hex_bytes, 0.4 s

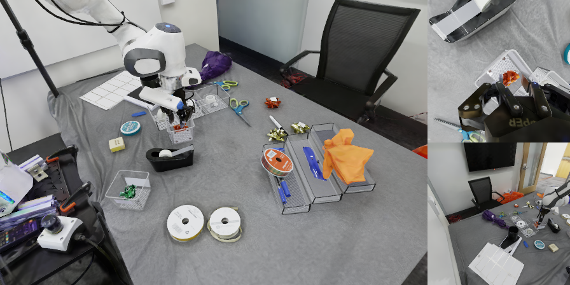R -177 562 734, -11 99 6, -87 -12 48, 44. Camera 633, -5 67 74, 100 7 0

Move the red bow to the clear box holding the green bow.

8068068E97F28097F67E6
